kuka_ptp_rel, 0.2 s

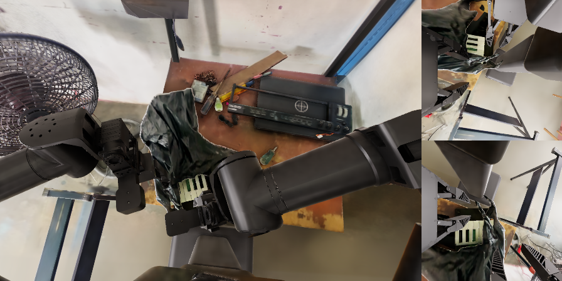R joints 65 -166 -70 -133 -101 48 -6, 184 63 69, -10 29 -95, 94 34 0, 34. L joints -92 76 -96 -132 12 -13 -88, 238 207 116, -31 -13 -94, -38 92 0, 63. Camera 212 34 717, 31 3 -95, 10 -100 0

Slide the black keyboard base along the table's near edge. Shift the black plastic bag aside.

R: PTP_REL {A1 1.35, A2 -0.11, A3 1.39, A4 0.14, A5 2.86, A6 -0.24, A7 0.78}
R: GRIP(33.6)
L: PTP_REL {A1 1.56, A2 -1.53, A3 -1.19, A4 1.85, A5 -2.25, A6 -1.24, A7 1.51}
L: GRIP(63.8)
